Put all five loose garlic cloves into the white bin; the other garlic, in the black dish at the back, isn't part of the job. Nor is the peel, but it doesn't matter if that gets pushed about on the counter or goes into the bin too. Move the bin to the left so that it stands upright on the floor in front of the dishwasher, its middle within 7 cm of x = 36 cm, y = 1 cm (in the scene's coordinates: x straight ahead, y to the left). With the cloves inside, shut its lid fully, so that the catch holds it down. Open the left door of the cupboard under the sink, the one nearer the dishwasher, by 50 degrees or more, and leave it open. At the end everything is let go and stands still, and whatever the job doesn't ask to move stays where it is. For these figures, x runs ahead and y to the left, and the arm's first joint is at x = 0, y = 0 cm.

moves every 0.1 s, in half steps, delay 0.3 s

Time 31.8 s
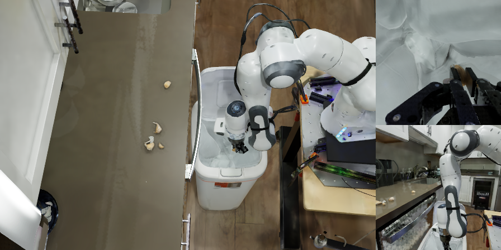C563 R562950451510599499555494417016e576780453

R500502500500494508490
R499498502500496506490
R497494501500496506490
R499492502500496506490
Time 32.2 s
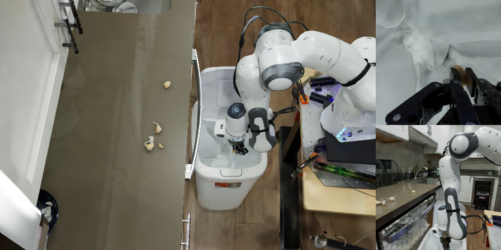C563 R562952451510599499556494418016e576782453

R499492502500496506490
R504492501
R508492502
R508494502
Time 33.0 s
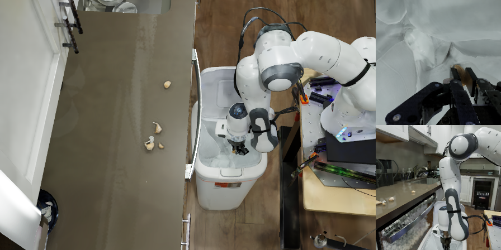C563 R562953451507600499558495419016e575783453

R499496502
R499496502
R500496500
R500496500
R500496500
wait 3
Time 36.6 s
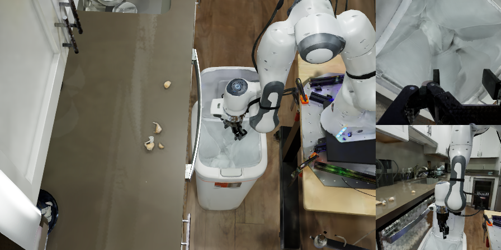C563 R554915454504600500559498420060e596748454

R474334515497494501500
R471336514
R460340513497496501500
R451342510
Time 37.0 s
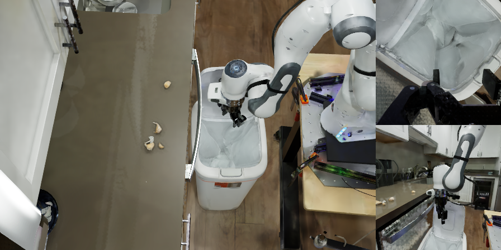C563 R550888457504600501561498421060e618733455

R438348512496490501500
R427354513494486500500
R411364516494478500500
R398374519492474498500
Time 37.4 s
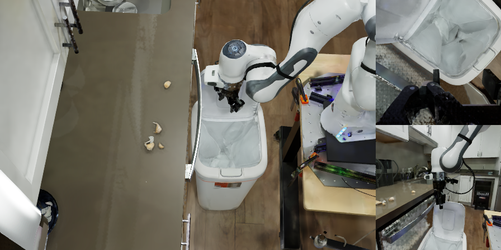C563 R545865460502600502562501422060e635726454

R392406519492474498500
R390434518492476498500
R388460518493478496500
R411484510494484494500
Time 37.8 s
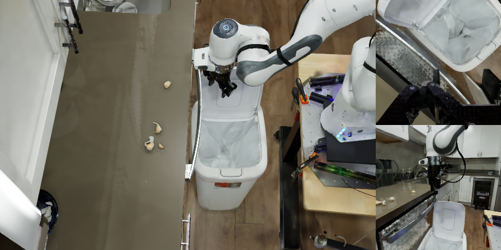C563 R534844463500600503570502428060e641725453

R406496513494484494500
R399502515493482496500
R392502517493480496500
R383502520493480496500
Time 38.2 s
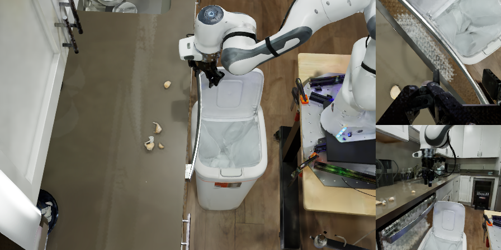C563 R524836465499600503575503434060e636726454

R378504521495480496500
R392506517495482496500
R392516517495482496500
R393524519495480496500
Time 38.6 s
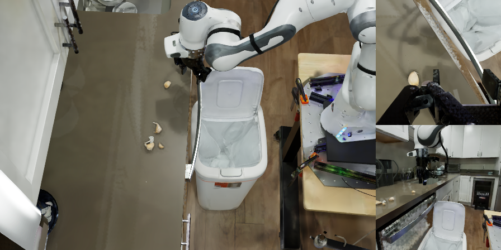C563 R511835468499600502581502441060e625729456

R414524515495484496500
R429542512495488496500
R445552508495492496500
R456548505497494497500
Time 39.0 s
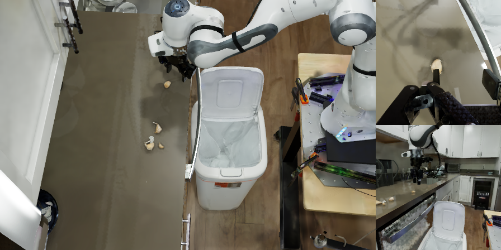C563 R499835470498600502585502447060e615734458

R465548504497494497500
R470544503
R472540504
R472532504
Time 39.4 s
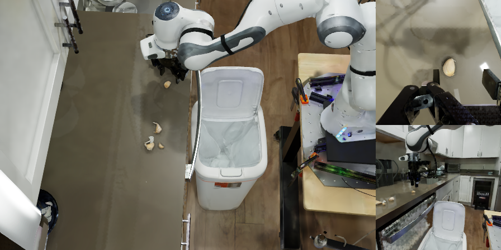C563 R494841471500600501586500449060e608738459

R472530504497496503500
R472528502497496503500
R474530502498496506500
R474530502498496506500
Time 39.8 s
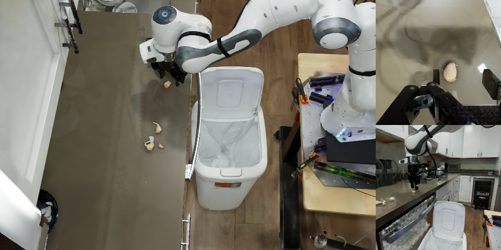C563 R494845471502600501586499449060e606740459

R479530502497496503500
R485530500
R485524500
R483520501499496504500
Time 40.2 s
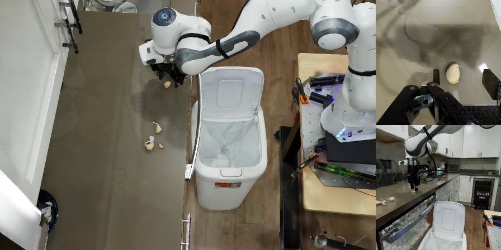C563 R493847471501600501586499449060e605740459

R483516501499496504500
R483514501499496504500
R483514501497496503500
R483514501497496503500
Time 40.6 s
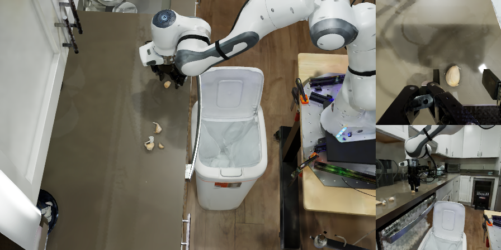C563 R493849471502600501586499449060e604741460

R485514500
R487510500
R490506497
R491500495
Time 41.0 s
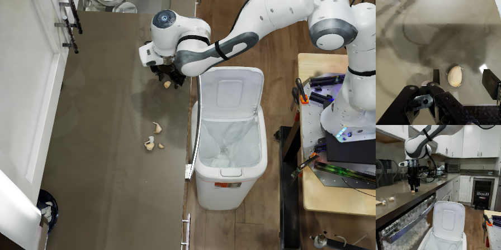C563 R493850472501600501587500450060e604741460

R493496496
R493494496
R497496497
hold
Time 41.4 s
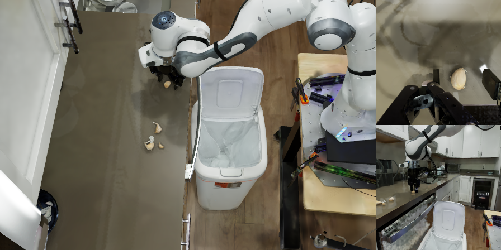C563 R492851472500600501587500451060e603742460

R503500497
R503500497
R503500497
R504500499
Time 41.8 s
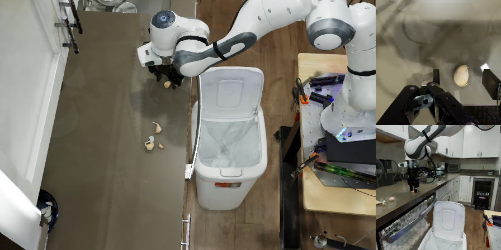C563 R491851472500600500587501451060e603742460

R504500499
R504498499
R504498499
hold
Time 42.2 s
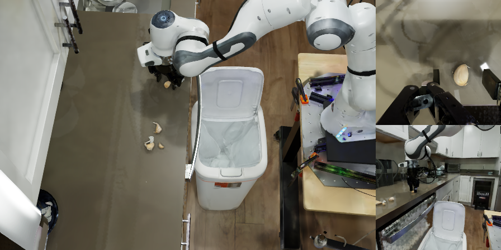C563 R491851471500600500587500451060e603742460

hold
hold
hold
R500500500500500500460
R500500500500500500460
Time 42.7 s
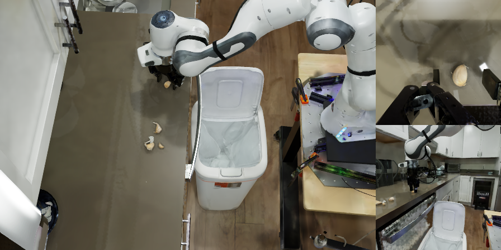C563 R491851471500600500587499451060e603742460

R500500500500500500460
R500500500500500500460
R500500500500500500461
R500500500500500500470
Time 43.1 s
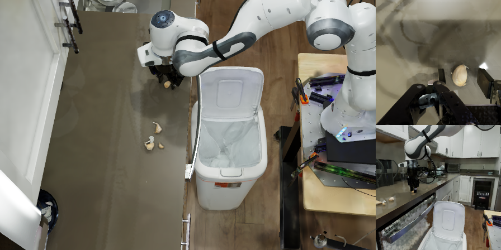C563 R491851471500600500587499451044e603742460

R500500500500500500480
R500500500500500500483
R500500500500500500483
R500500500502500501483
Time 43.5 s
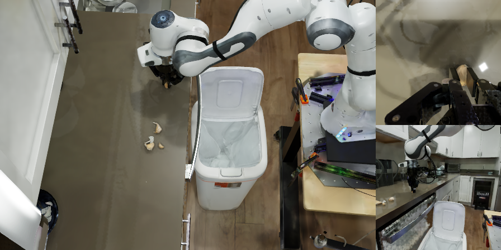C563 R491851471500600500587499451018e603742460

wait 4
R504478501
R508456500
R533424496
R559398491
R586412485
R607440479
R621472475
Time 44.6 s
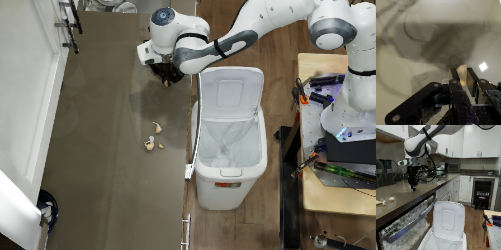C563 R492846471500600500587500451018e605741460

R628494473499502497490
R626504472
R623508473
R590506480
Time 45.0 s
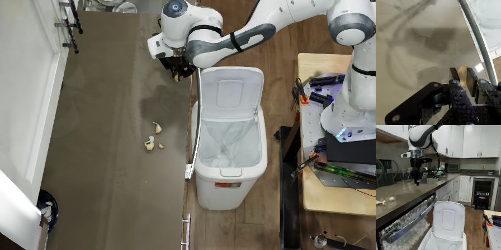C563 R501836469501600501588500452018e615734458

R586516481500502506490
R586526479500502506490
R591536476500502506490
R591552476500504506490
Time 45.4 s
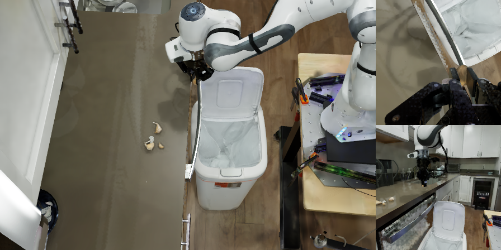C563 R517837466504600500588496452018e627729456

R587562477500504506490
R582570477500504506490
R574578479500504506490
R567582479500504506490
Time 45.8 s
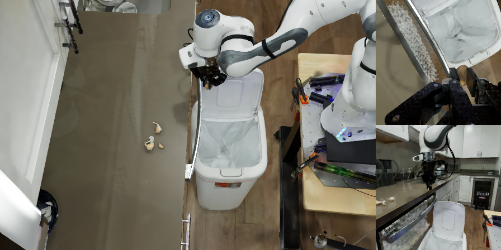C563 R528842463505600500588496452018e634726454

R560586481500504506490
R554588481501506504490
R548592481501506504490
R541596481499504504490
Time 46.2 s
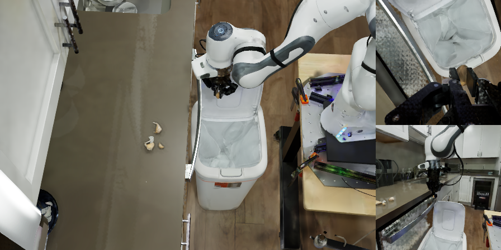C563 R537852461505600500588495453018e637726454

R527572487
R524576489
R523580488501504504490
R526592485501504504490
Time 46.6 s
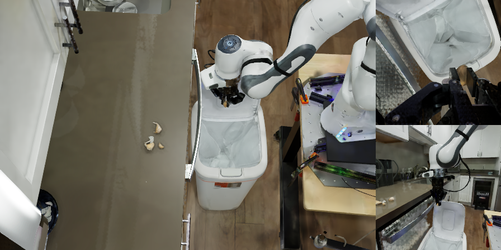C563 R545865459505600500588495452018e634726454

R521574486
R521578488
R520582489
R522594490
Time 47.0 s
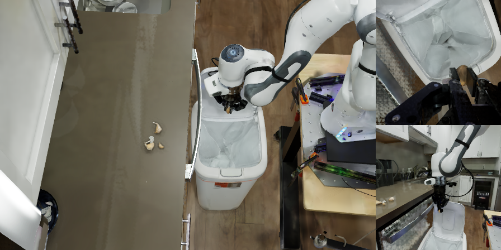C563 R548876458505600499588495452018e628728454

R519574491
R519580491
R517584493501502503490
R518594491
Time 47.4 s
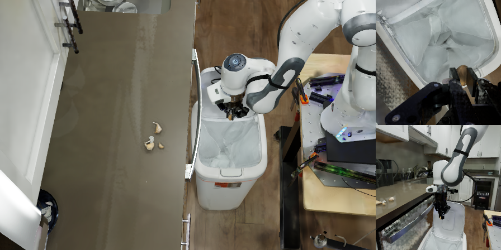C563 R551887456505600499587495451018e620731455

R514574494
R514580496
R509584497
R509594497503500503490
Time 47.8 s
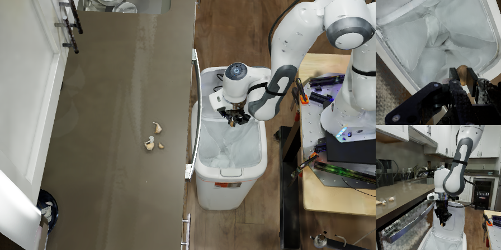C563 R554898455506600498587494451018e611736456

R505576497
R506582495
R504586495
R506596495
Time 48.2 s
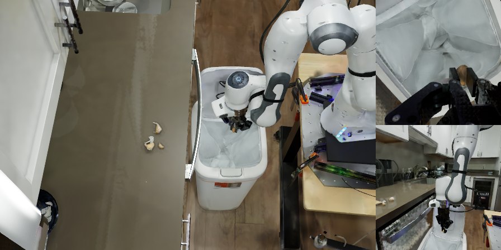C563 R556907454506600499587494451018e603742456

R503576497
R504582495501500503490
R504586495
R504596495
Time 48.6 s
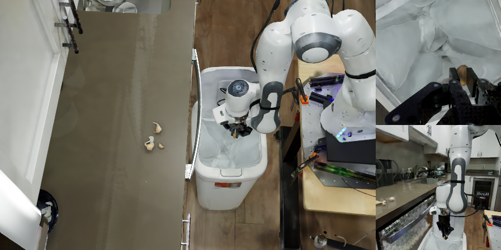C563 R558918453507600499587493451018e594750456

R503576497
R506578495
R503572497
R501570496
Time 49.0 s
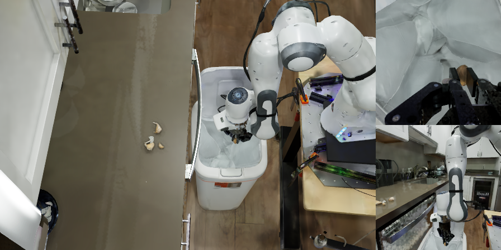C563 R560931452508600499587492451018e586761455

R501564496
R501554496501500504490
R501546496
R499536497
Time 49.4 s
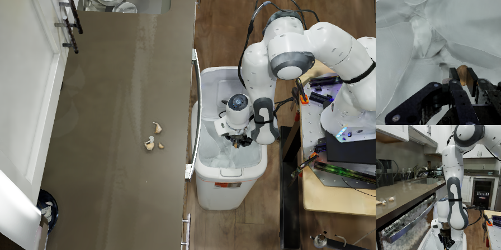C563 R561941452509600499587492451018e580770455

R497530497
R499526497
R499524497
R499524497
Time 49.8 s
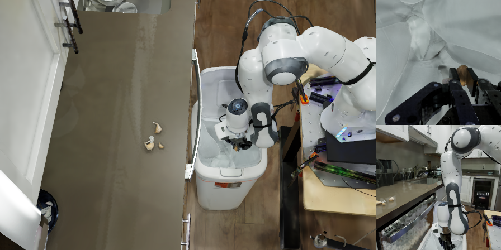C563 R562947451509600499587491451017e577777454

R498522499
R498516499
R498510499
R498506499
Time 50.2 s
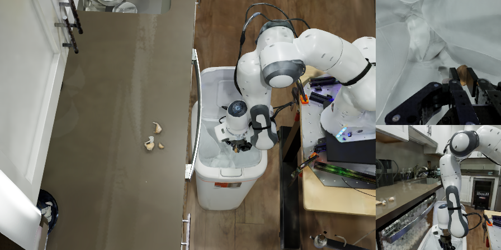C563 R562950451509600499587491451017e576780454

hold
hold
hold
hold
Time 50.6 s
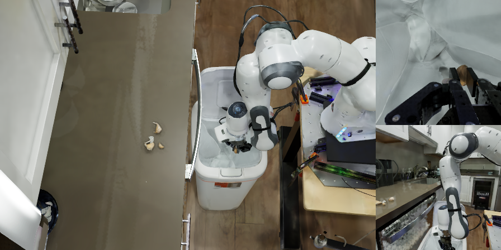C563 R562952451508600499587492451017e576782454

R502496501
R502496501
R504496501
R504496501
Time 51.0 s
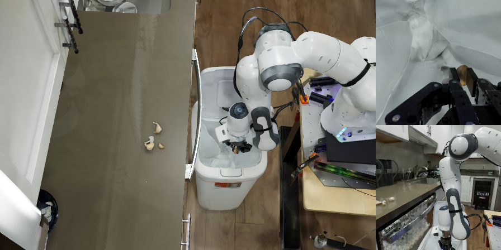C563 R562952451506600499587494451017e575783453

R502496501
R502496501
R500496500
R500496500
R500496500501500498540
R500496500501500498540
R500496500501500498540
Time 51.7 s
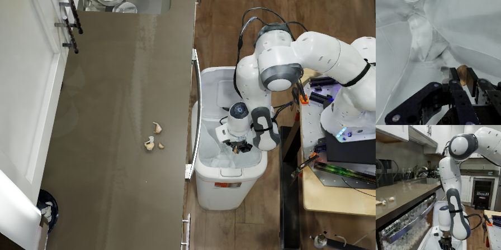C563 R562952451507600499587494451017e575783453

R500496500501500498537
R500496500501500498529
R502496501501500498520
R504498499501500498511
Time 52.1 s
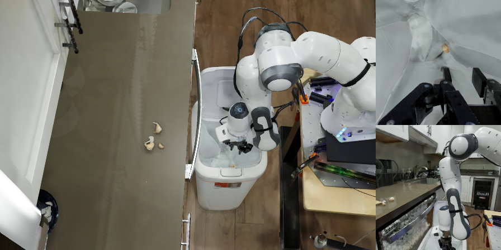C563 R562952451506600499587494451039e575783453

R504498499
hold
hold
hold
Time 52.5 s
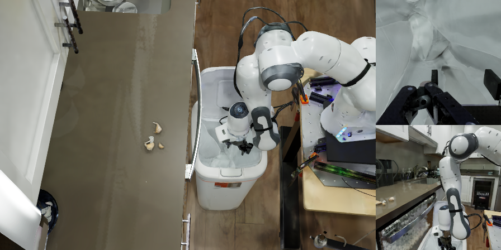C563 R562952451506600499587494451064e576782453

hold
hold
hold
hold
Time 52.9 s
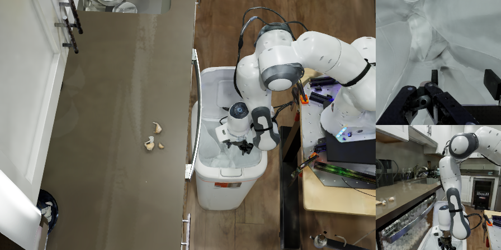C563 R562952451507600499587494451064e576782453

R491454495
R483406488
R476362482499498502500
R475332478
R481320475
R485318474497498501500
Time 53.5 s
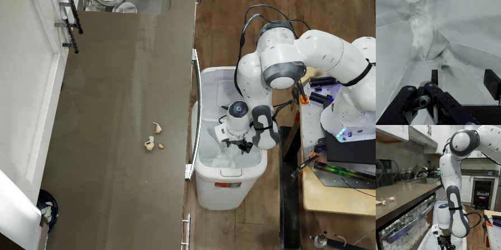C563 R560947451507600500587494451064e578777453

R487320475
R488322477499496504500
R485326481
R481328481
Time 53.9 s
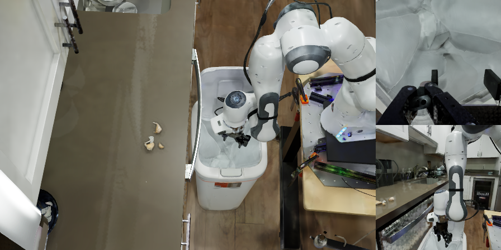C563 R555923448506600500587495452064e590755452

R476330482
R470332482497498503500
R464334481
R457338478496496505500
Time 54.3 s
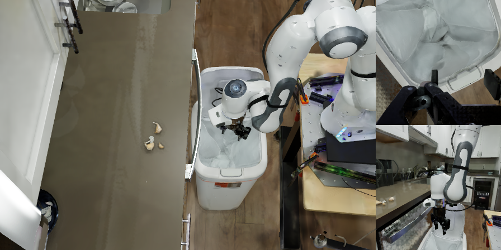C563 R552899444506600501588495453064e609738451

R444342476496494505500
R434344475496494505500
R421352471495490503500
R411358468495486503500
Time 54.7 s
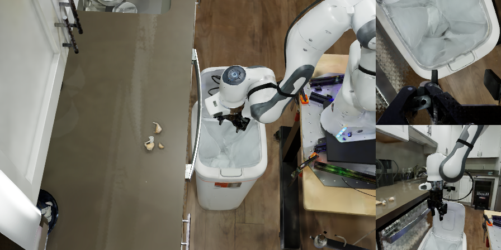C563 R547875441504600501588497453064e628728451

R392372462493480502500
R378384460493476502500
R376418461494476500500
R375448463494478498500
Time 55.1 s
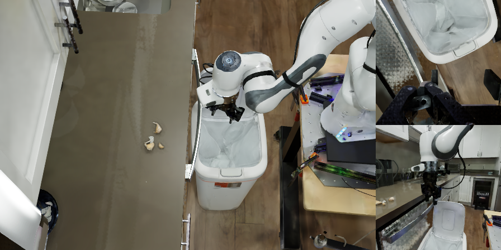C563 R538852439502600503590499456064e638726450

R375474465494480498500
R395494474495484496500
R392504477497482497500
R385508479499482497500
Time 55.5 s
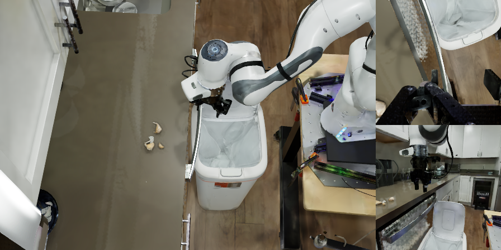C563 R526837435500600502593501463064e637726450

R375508478498480499500
R367508477498480499500
R365510477498480499500
R376510480498482499500
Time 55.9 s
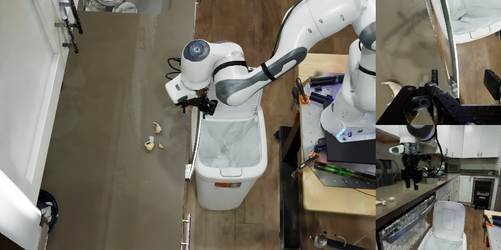C563 R513834432501600501595500469064e625729450

R376518480498480499500
R374526480498480499500
R397526483498484499500
R412546485498488499500
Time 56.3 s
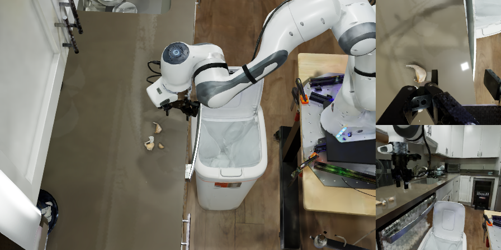C563 R501834430500600501597500475064e615734450

R428558490497490501500
R441554494497492501500
R453554496497492501500
R459550498497492503500
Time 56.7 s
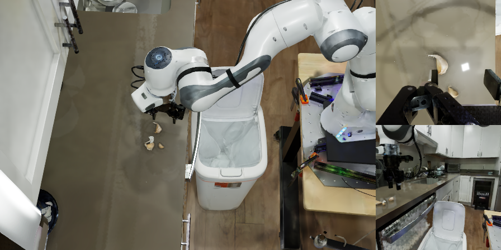C563 R489836427501600501598500480064e604741449

R461548496496492505500
R461538496496494505500
R463536497496494507500
R465534498496494507500
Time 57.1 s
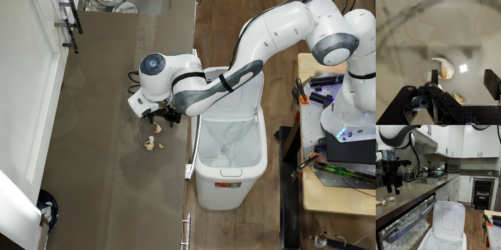C563 R488843427503600502598497481064e600744449

R465536498496494507500
R467536498498494508500
R471536499498494508500
R475536501498494508500
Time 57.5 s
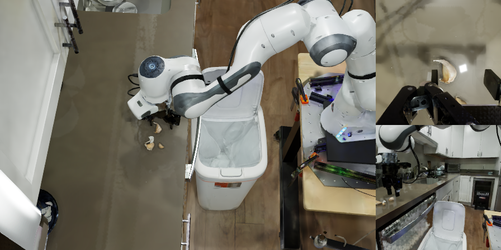C563 R487845427503600501598497481064e599745449

R475530501496494507500
R475526501496494507500
R475522501496494507500
R475520501496494507500
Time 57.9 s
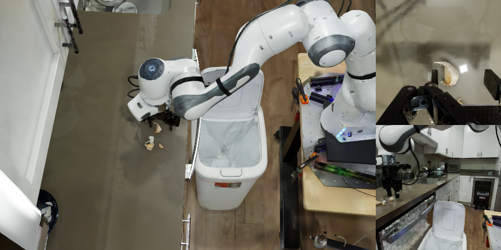C563 R487848427503600501598497481064e598746449

R475520501496494505500
R475520501496494505500
R477518501496496505500
R480514502
